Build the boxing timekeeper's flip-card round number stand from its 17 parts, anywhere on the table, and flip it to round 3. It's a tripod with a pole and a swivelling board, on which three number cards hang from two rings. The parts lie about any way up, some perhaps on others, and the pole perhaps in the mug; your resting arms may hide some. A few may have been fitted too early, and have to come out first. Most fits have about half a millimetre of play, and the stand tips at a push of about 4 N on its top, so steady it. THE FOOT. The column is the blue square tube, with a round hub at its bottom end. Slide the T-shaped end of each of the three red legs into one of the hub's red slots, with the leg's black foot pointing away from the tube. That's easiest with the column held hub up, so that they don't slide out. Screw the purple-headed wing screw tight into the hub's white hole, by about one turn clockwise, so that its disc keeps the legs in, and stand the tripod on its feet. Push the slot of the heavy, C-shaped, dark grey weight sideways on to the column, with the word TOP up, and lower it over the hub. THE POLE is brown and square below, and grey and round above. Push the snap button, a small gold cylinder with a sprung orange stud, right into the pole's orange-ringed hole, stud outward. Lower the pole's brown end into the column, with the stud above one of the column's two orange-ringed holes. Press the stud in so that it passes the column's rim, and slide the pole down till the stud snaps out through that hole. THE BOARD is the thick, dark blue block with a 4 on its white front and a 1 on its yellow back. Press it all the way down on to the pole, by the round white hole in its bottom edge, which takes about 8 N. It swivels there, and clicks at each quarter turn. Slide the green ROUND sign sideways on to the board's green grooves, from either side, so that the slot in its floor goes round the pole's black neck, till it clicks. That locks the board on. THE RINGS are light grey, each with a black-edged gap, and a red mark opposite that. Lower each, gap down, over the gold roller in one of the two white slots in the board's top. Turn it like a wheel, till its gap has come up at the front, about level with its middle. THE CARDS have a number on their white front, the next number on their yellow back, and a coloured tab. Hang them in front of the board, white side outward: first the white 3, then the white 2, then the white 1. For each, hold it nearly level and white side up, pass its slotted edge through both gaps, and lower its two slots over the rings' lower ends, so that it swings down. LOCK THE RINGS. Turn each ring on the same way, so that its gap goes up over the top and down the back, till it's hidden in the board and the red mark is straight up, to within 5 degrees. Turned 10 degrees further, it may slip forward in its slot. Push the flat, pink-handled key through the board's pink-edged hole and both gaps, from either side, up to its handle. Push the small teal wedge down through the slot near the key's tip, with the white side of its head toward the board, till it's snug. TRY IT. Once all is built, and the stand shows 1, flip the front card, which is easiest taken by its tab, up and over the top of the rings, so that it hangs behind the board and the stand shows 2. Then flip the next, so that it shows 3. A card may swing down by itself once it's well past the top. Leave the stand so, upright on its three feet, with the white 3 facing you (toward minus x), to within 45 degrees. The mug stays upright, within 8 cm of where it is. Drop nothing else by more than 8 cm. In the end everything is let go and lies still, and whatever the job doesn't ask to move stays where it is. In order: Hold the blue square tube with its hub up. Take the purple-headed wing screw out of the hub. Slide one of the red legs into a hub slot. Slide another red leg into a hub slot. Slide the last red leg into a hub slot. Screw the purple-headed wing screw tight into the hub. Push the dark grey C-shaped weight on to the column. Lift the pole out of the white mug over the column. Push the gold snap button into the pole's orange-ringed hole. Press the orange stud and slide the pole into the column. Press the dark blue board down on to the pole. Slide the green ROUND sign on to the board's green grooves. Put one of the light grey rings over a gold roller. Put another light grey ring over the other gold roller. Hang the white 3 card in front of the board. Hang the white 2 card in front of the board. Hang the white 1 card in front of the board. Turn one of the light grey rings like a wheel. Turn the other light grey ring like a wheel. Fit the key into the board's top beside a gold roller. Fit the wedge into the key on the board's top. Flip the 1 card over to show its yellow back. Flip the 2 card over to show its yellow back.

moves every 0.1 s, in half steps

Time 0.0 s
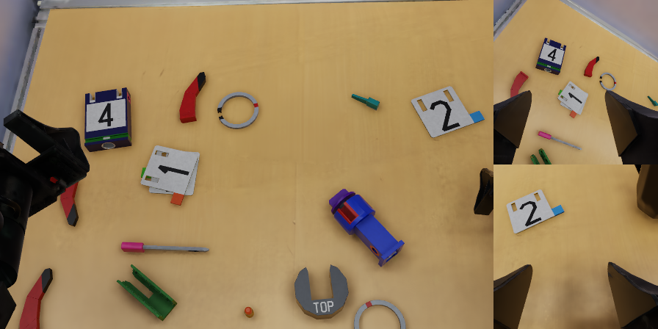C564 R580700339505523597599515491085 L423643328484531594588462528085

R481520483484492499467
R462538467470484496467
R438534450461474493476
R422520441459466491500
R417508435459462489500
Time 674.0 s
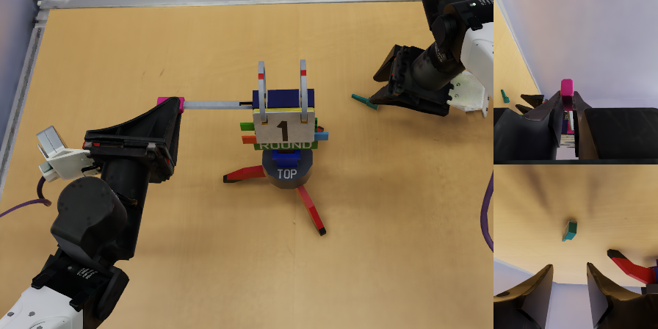C564 R534701376471594516473508404039 L459651346511502599501400502012

L460506507500482496490
L460506507500482496490
L464506504500484496490
L466506504500484498490
L472506504500486498490
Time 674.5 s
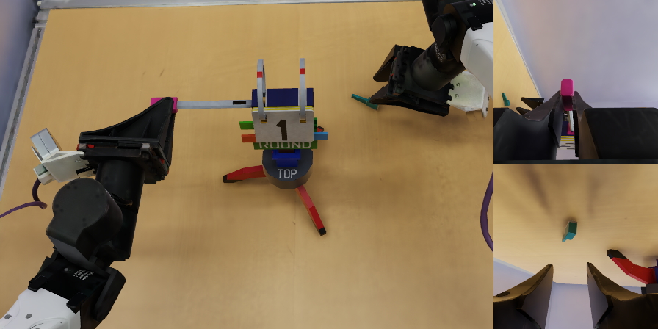C564 R534701376471594516473508404039 L456651346508502600500400502012

L482504505498490498490
L488506505498492500490
L496508502
L500512502
L504514502
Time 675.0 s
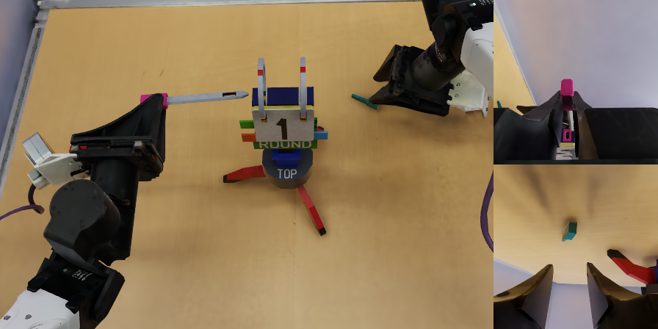C564 R534701376471594516473508404039 L453650347503500600498400500012

L506514500494502502490
L506514500494504502490
L506514500494504502490
L506514500496504502490
L504510500
L504508500
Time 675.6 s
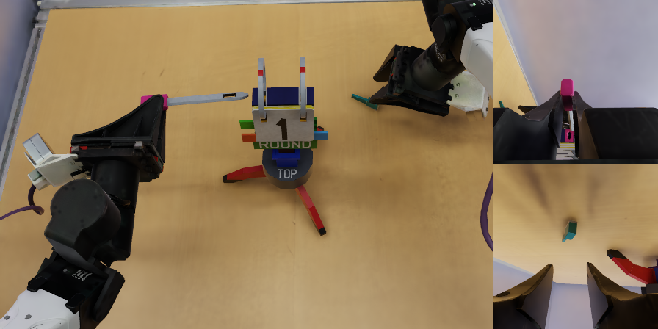C564 R534701376471594516473508404039 L453651347503501600498400501012

L504508500
L506510500498506500490
L506512498498510498490
L504510498498510498490
L502506500500506498490
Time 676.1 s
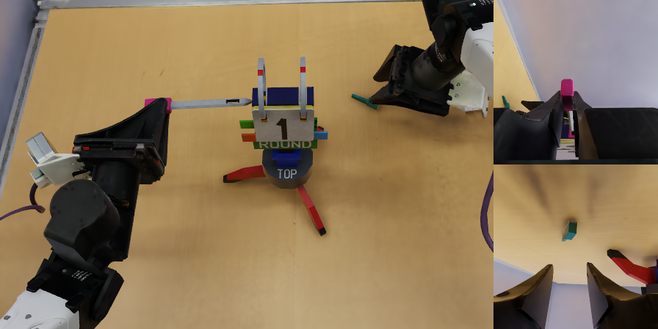C564 R534701376471594516473508404039 L454653346507502600499400502012

hold
hold
hold
L498496500
L498496500
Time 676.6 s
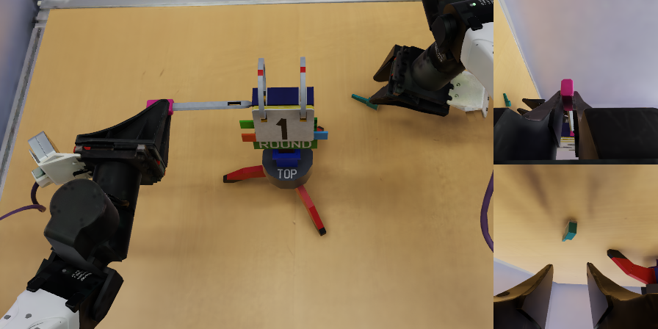C564 R534701376471594516473508404039 L455653346508503600499400503012

L498494500
L498494500
L498494500
L498496500
hold
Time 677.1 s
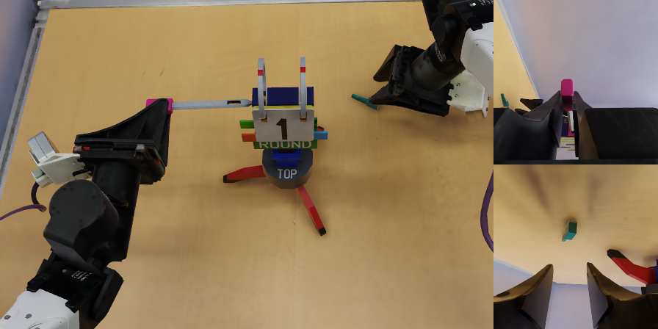C564 R534701376471594516473508404039 L455653346508502600498400502012

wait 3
L506500500
L512500499
L512500499
L514498499
L516496499
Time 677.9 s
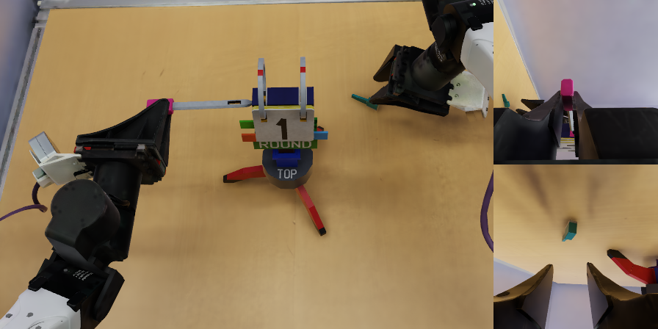C564 R534701376471594516473508404039 L455653347508502600498400502012

L514494499
L512494499
L510492499
L510492497
L512490497
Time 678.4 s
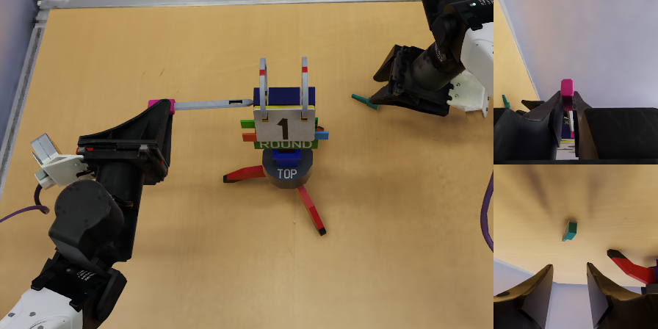C564 R534701376471594516473508404039 L455653347506502600498400502012

L510492499
L508492499
L508492499
L508492499
L508492499
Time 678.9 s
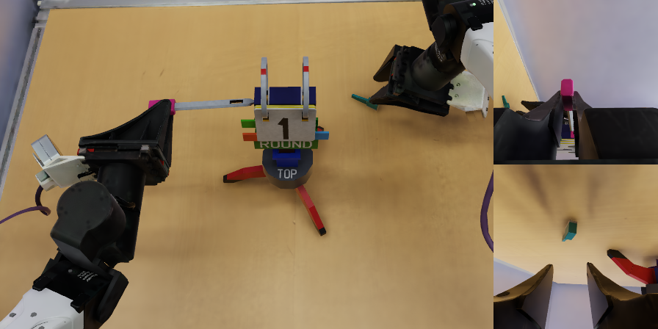C564 R534701376471594516473508404039 L455653346505502600498400502012

L506492500
L506492500
L506492500
L506492500
L506494500
L506494500
L506496500
L506496500
L504496500
L504498500
L504498500
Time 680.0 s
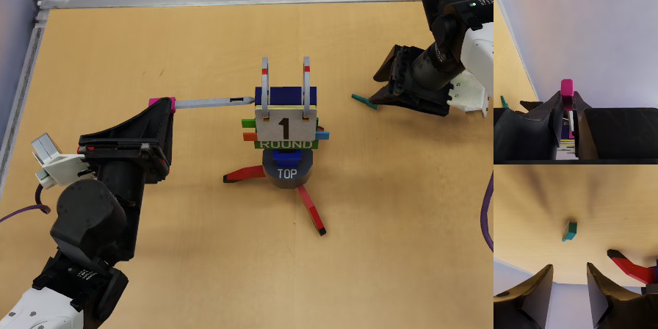C564 R534701376471594516473508404039 L456653347506502600498400502012

L504500498
L504500498
L504500498
L504500500
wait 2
L500500500500504498490
L494502502
L482502505
L482502505498496496490
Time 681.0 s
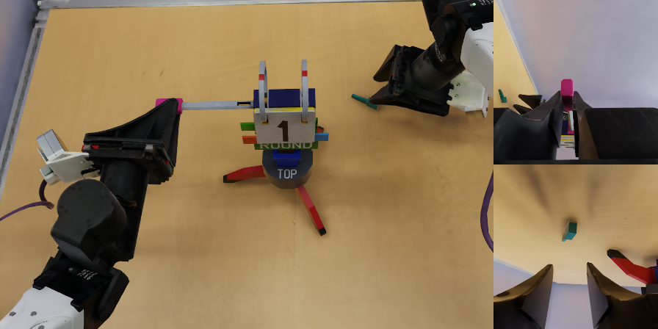C564 R534701376471594516473508404039 L458652346511501599498400502012

L482502505
L482502505498498496490
L482502505
L486502503
L488502503
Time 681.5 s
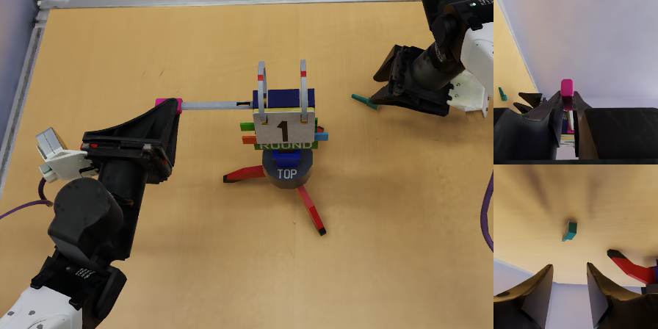C564 R534701376471594516473508404039 L458652346513502599497400502012

L488502501
L488500501
L490500501
L490498501
L490498501
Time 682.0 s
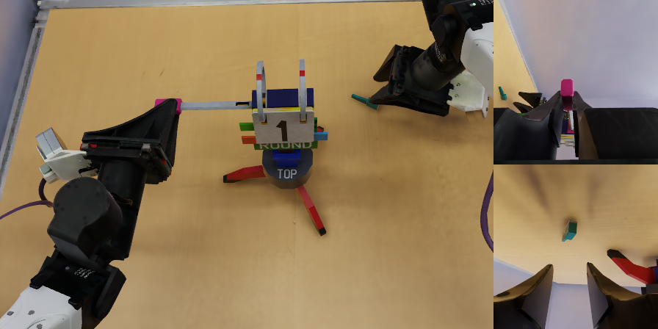C564 R534701376471594516473508404039 L458653346513503599496400503012

L492498501
L492498501
L492498501
L492498501
L494498500
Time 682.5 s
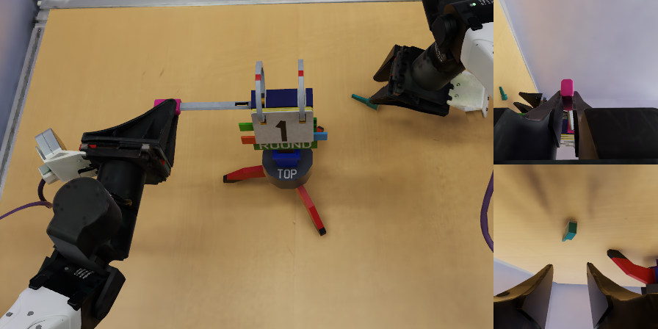C564 R534701376471594516473508404039 L457653346512503599496400503012

L494498502
L494498502
L496498500
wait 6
L500498500502494502490
L504498500502490504490
L512498497502492504490
L522498497
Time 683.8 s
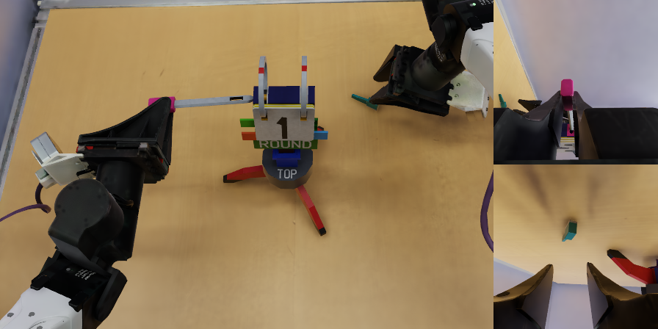C564 R534701376471594516473508404039 L456652346506502600497400502012

L530500496
L534500498
L534500500
L538500499500508502490
L540500501500508502490
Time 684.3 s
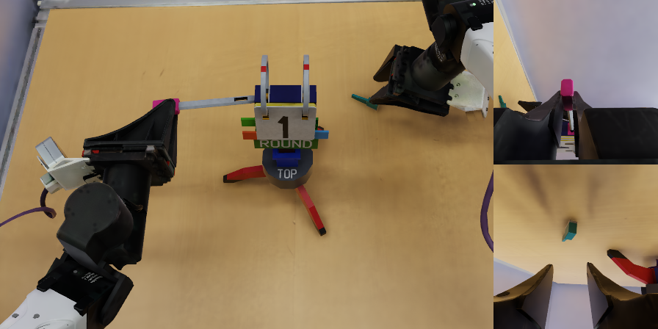C564 R534701376471594516473508404039 L457652346503502600497400502012

L544500501500510502490
L540500503500510502490
L536502504498512502490
L534502504498512502490
L534502504498512502490
L534502504498512502490
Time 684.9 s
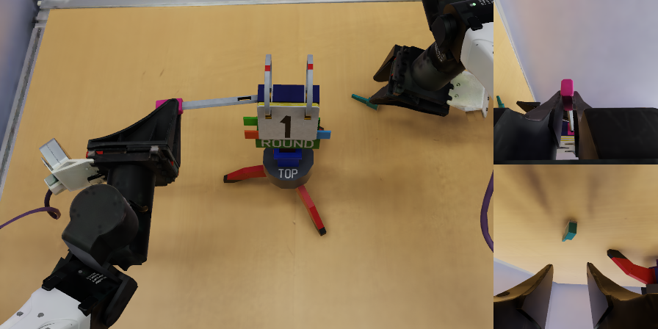C564 R534701376471594516473508404039 L458652346503501600497400501012

L534502504498512502490
L532502502498510502490
L524504500496510502490
L516506497496506502490
L508506497
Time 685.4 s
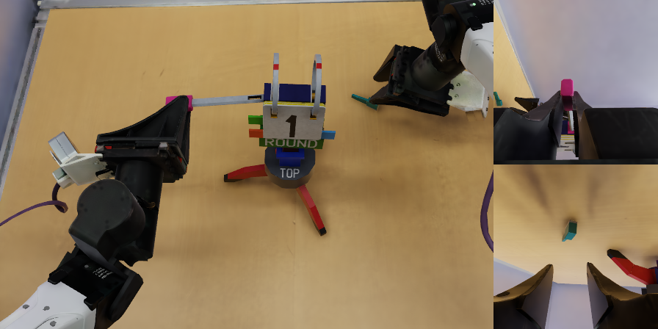C564 R534701376471594516473508404039 L461652346506501600497400501012

L506506498
L506506498
L506506498
L504508498
L504506498
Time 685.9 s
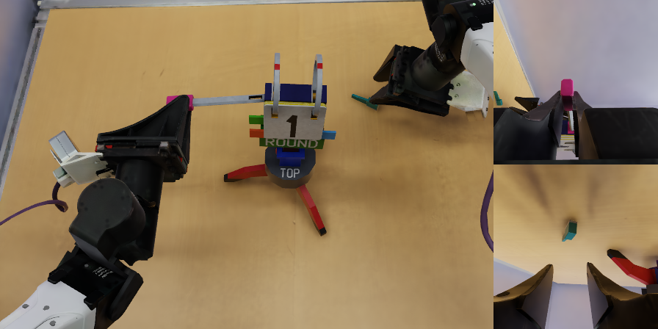C564 R534701376471594516473508404039 L462651346506501600497400501012

L504506498
L504508498
L504506498
L504506498
L496506498
L490508499
L490508499
L486508499
L484508499
L482508499
L480508499
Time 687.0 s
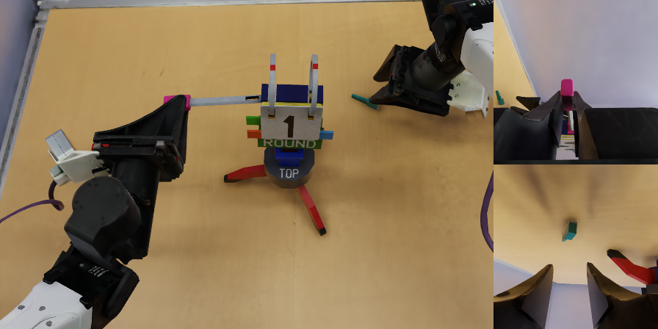C564 R534701376471594516473508404039 L461652347507502600497400502012

L478506497
L478506497
L480506495
L482506495
L484504495
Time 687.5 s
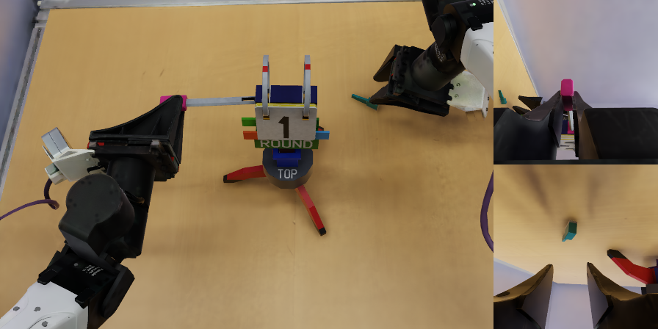C564 R534701376471594516473508404039 L459652347508503600498400504012

L484504495
L486504495
L486504495
L488504497
L488502499
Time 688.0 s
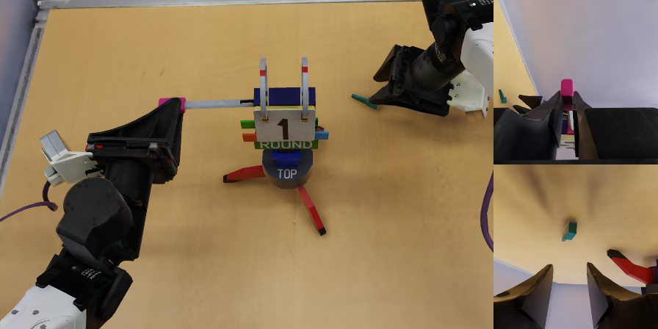C564 R534701376471594516473508404039 L459652346509503600497400503012

L492502501
L494502500
L494502500
L496500500
L496500500
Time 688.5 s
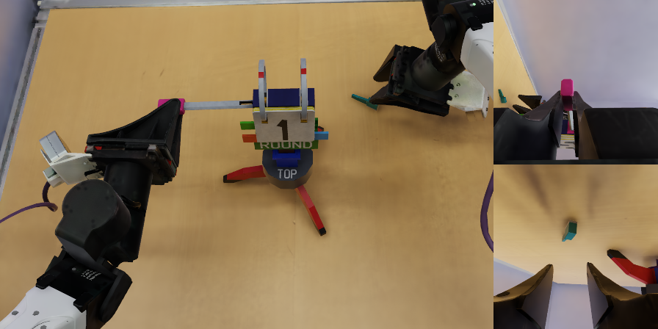C564 R534701376471594516473508404039 L459653346509502600497400502012

L496500502
L496500502
L496500500
L496500500
L496500500
L496500500
R489476509521486513460 L496500500
R475452516542474525460
R468420494565456538474
R463368484585444548500
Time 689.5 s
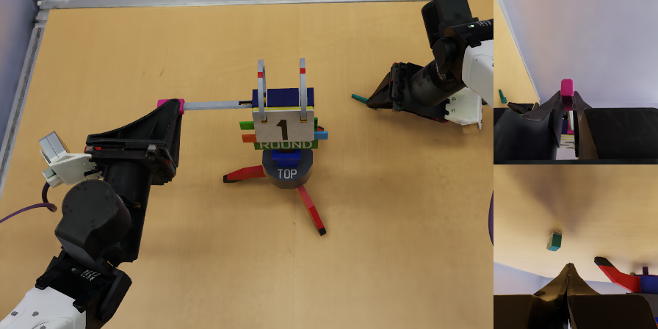C564 R532705371461590518483513402000 L458653346509502600497400503012

R468332474602438551500
R470318468610434553500
R471336458609430547500
R470356446607428543500
R472370440607430537500
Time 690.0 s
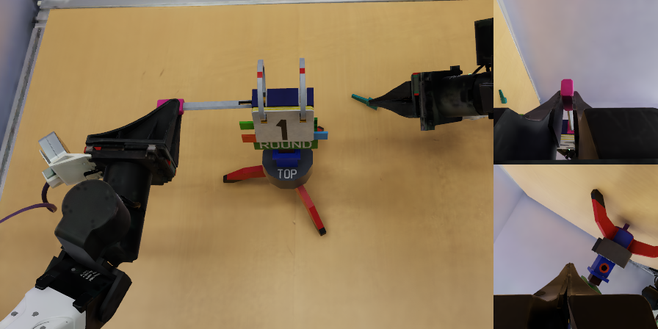C564 R529684361430560538505557418000 L458653346509502600497400503012

R475374434609430535500
R475370432612432530500
R475366432614434528500
R467370434614436524500
R459378433612440522500
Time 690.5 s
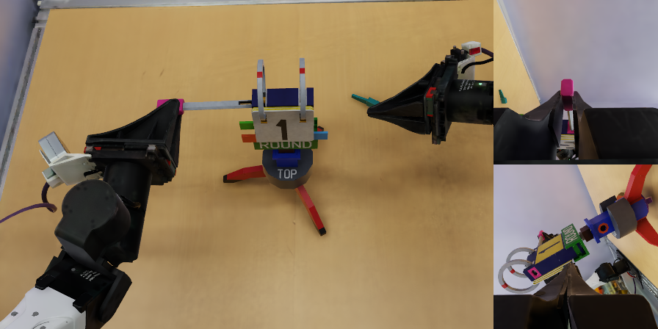C564 R525669350410527533513591461000 L458653346509502600497400503012

R442400446595450518500
R427420455579458515500
R426444467553470508500
R434464478532480506500
R463478492518488505500
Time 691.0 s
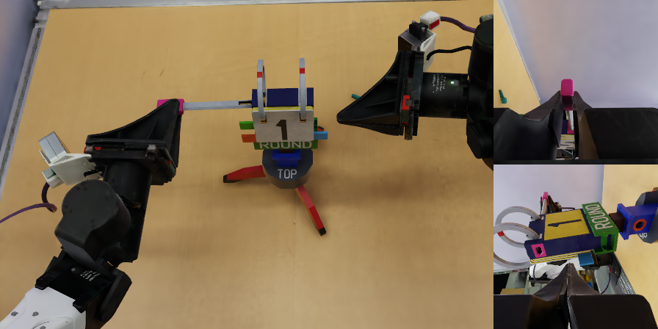C564 R513661344403512520511599494000 L458653346509502600497400503012

R484482501514494503500
R494484506512498503500
R496484506510498503500
R496482506512498503500
R496484506510498503500
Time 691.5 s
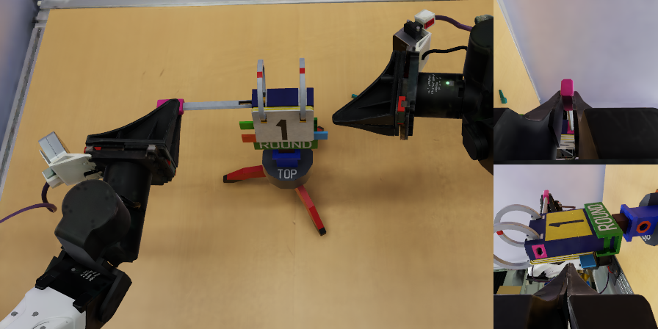C564 R512660344403511520511599496000 L458653346509502600497400503012

R496486506508498501500
R498488504506498502500
R498494500
hold
hold
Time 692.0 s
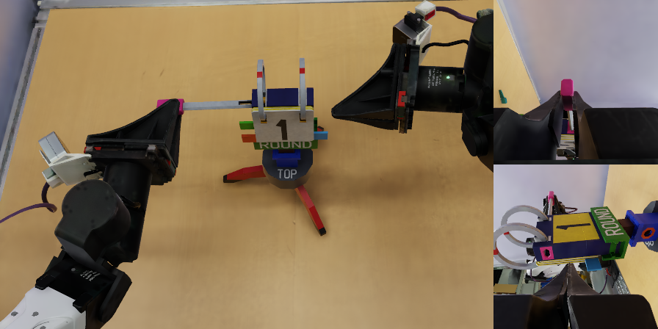C564 R512658345403510520510599500000 L458653346509502600497400503012

hold
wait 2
R492502501
R484502503
R480500503
R478496507500504500500
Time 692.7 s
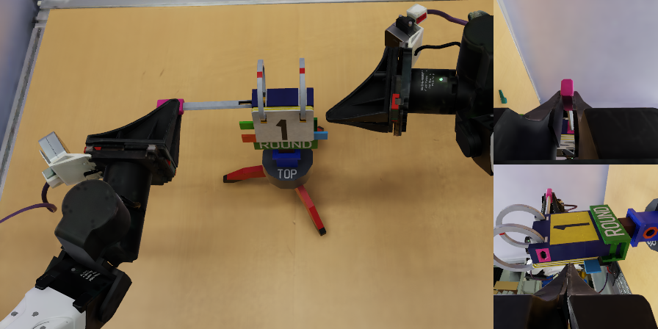C564 R509659344402510518510600499000 L458653346509502600497400503012

R487494509502506500500
R487494511502506500500
R487496511
R489496511
R493496511
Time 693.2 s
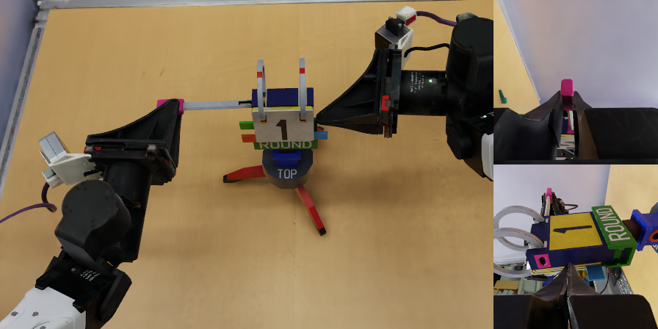C564 R506659343402510517510600499000 L458653346509502600497400503012

R497496512502506500500
R501496512502506500500
R501496512502506500500
R501496510
R501496508
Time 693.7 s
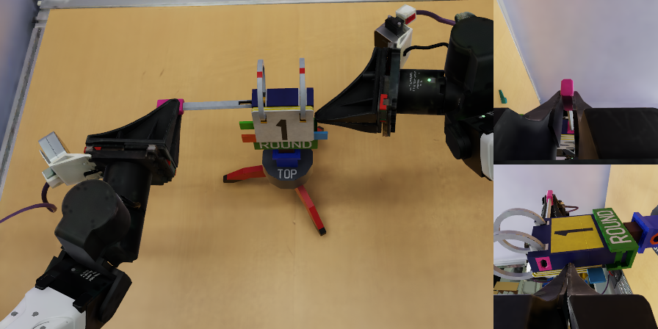C564 R506659344402510518510600499000 L458653346509502600497400503012

R500498504
hold
hold
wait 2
L506496502504500502490
L512492501508502501490
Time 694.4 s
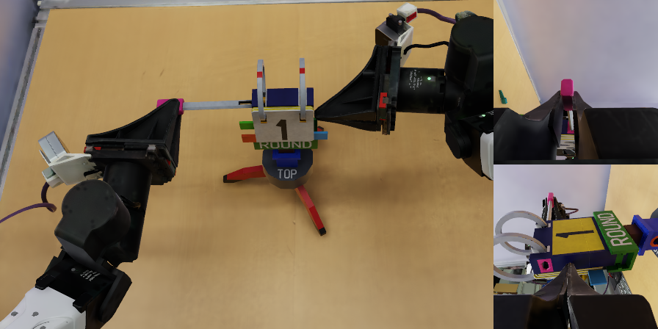C564 R506658345402510519510600500000 L458652346509502600498400502012

L516494501506502502490
L518500503
L522500501
L524500500
L518500501
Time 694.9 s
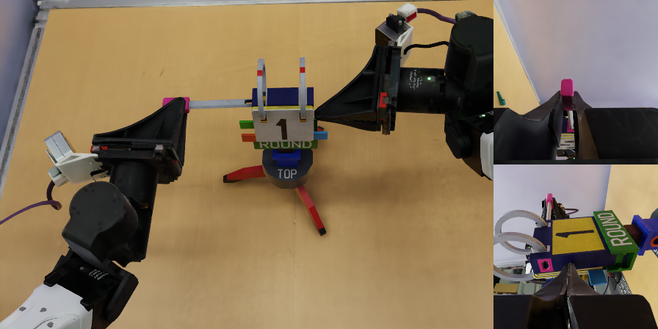C564 R506658345402510519510600500000 L461652346508500600499400500012

L518500501
L520502503
L522502503
L518500503
L512500503
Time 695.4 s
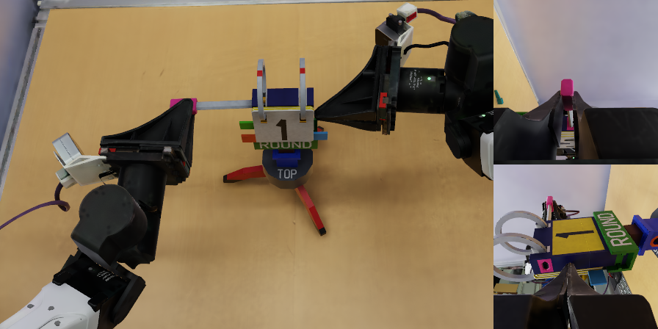C564 R506658345402510519510600500000 L463652346508499600498400499012

L510500503
L510500503
L510500503
L508500505
L508500503
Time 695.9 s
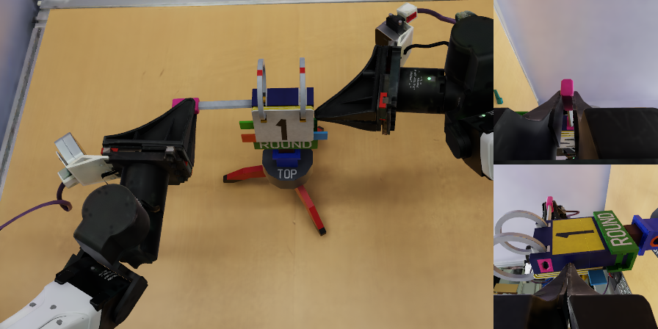C564 R506658345402510519510600500000 L464652346508499600498400499012

L504500504
hold
hold
hold
hold
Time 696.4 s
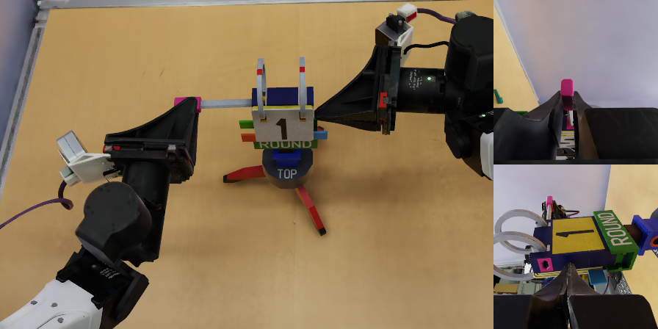C564 R506658345402510519510600500000 L464652346508499600498400499012

hold
L506500500
L514498501
L524500500500502498490
L528500500500504500490
L524502500
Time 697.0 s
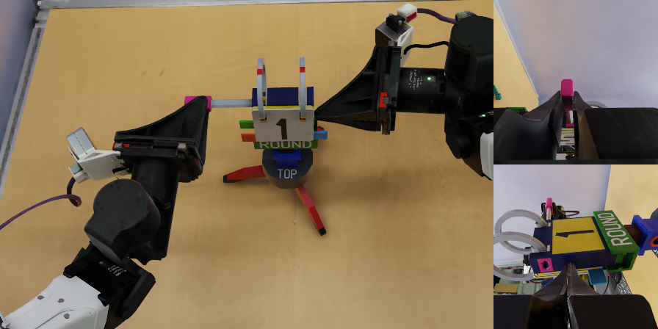C564 R506658345402510519510600500000 L468652346511500599498400500012

L520500499
L520500499
L518502497
L512502497
L512502497
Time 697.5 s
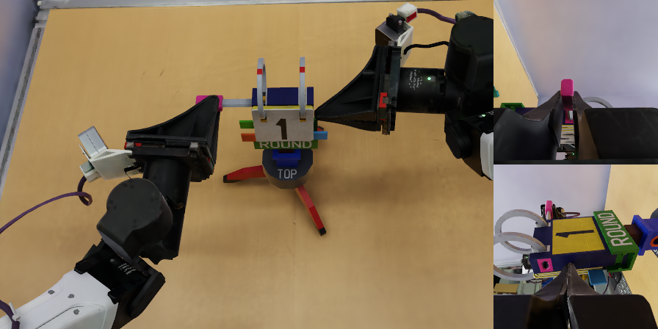C564 R506658345402510519510600500000 L471652346511500599498400500012

L514502497
L514500497
L516500497
L520500497
L520500497
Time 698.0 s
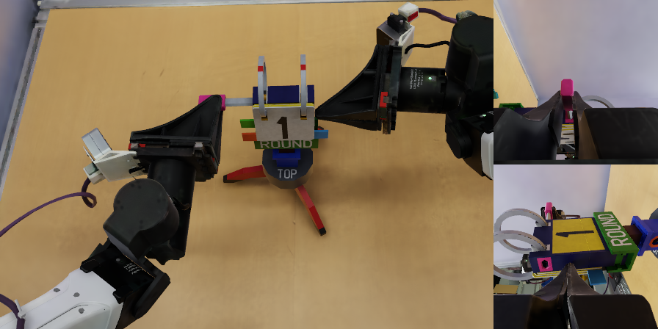C564 R506658345402510520510600500000 L472652346508500600498400500012

L520502497
L518502495
L518502495
L520502495500506500490
L520502495500506500490
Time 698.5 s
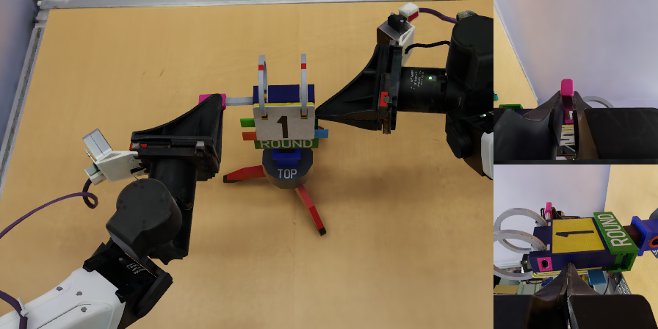C564 R506658345403510520510600500000 L472652347507499600499400499012

L518502495500506500490
L518502495500508500490
L518502495498508500490
L518502495500508498490
L518502495498508498490
L518502495498508500490
L518502495498508500490
L518502495498508500490
L517502491498506498490
L517504489
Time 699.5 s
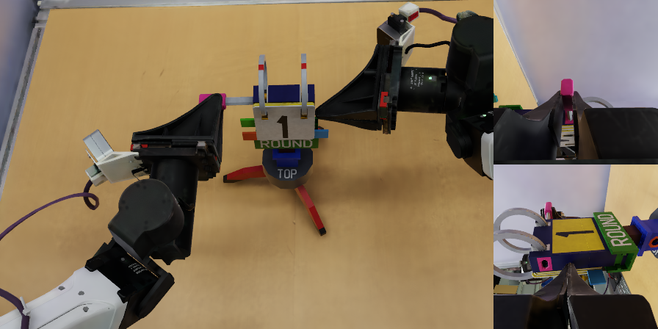C564 R506658345403510520510600500000 L472652347505499600499400499012

L519506489498508496490
L519506491500514496490
L518504493500514498490
L518502495500514500490
L520502493498512502490
L523500488498512504490
L523502490498512502490
L523504490498512498490
L523504490500512498490
L523504490500512498490
L523504490500512498490
L523504488498512498490
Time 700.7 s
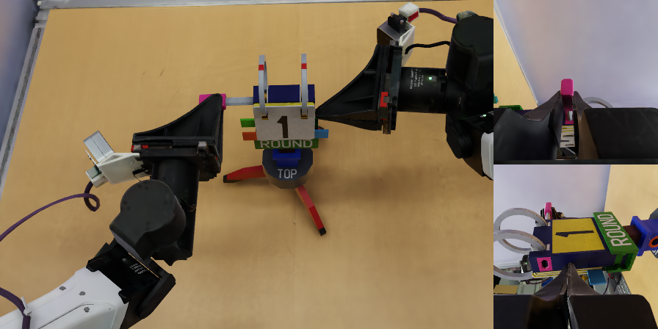C564 R506659345403510520510600500000 L472652347505499600499400499012

L523504488498512498490
L523504488498512498490
L523504490498512498490
L523504488498512500490
L523504490498512500490
L523504490498512498490
L521504491498512498490
L521504491498512500490
L521504491498512500490
L516504493500510498490
L508502495500508498490
L502502498500506498490
L498502498500506498490
L496502498500506498490
L492502501
L500502498500506496490
L506502496500508496490
L508502493500508496490
L512502493500508496490
L516502493500508496490
L518502493500510496490
L522502493500510496490
L526502492500510496490
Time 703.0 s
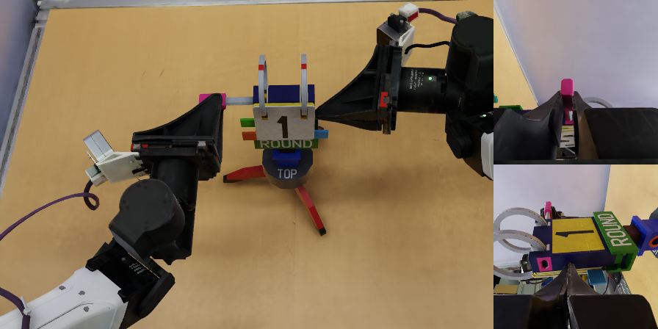C564 R506659345402510520510600500000 L472652347505499600499400499012

L528502492500510496490
L532502492500512496490
L532502492500512498490
L531502490500514498490
L531502490498514498490
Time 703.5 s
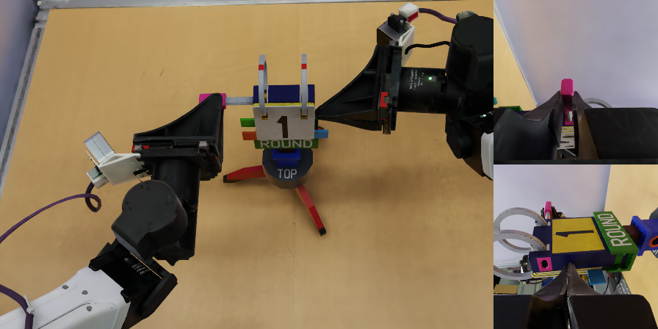C564 R506659345402510520510600500000 L472652347504499600498400499012

L531502490498514498490
L531502490498516498490
L532502492498516498490
L532502492498516498490
L532502492498516498490
L532502492498516498490
L531502490500516498490
L532502492498516498490
L532502492498516498490
L532502492498516498490
L524502492500512498490
L518502495500510498490
L512502495500506500490
L506502498500504500490
L506502498
L500502498500502500490
L494500498500498500490
L496500498500500500514
L496502498500500500511
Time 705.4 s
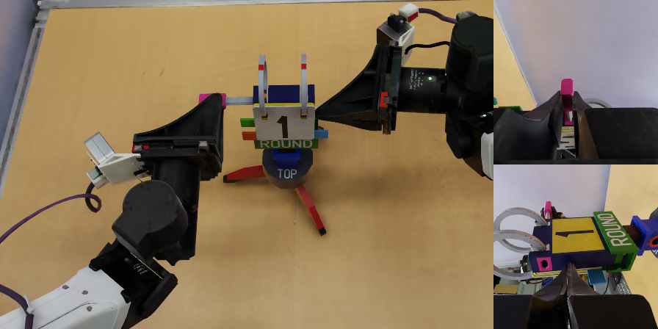C564 R506659345402510519510600499000 L473652346505499600498400499017

L496500498500500500510
R508500505 L484502503
R509500507 L474502508500490500500
R509500507 L472502508500488500500
R509500507 L474502508500488500500
R506500506 L478502505500490500500
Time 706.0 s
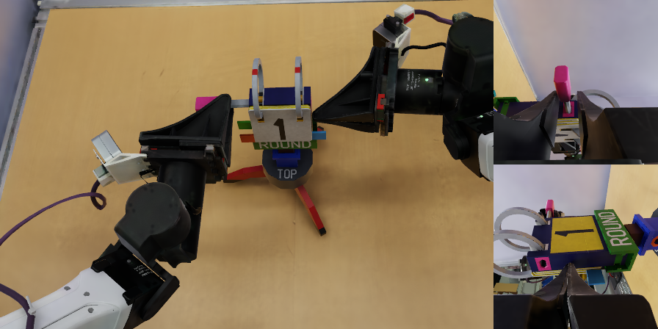C564 R505659344402510519510600499000 L475652346508499600498400499022

R506500506 L480502505500492500500
R504500504 L484502503500494500500
R502500504 L488500503
L492502501
L496500498
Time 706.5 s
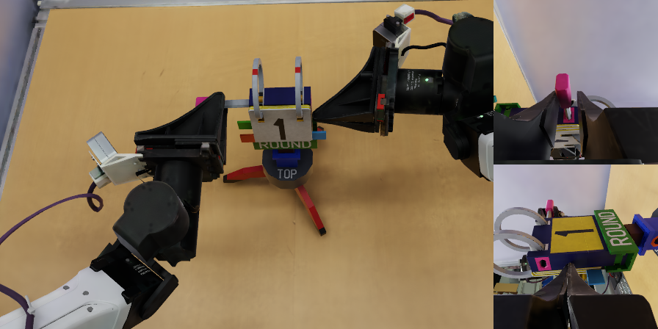C564 R505659344402510519510600499000 L473652346505499600498400499022

hold
hold
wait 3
L486502499500504500500
L476502500498506500500
L476502500
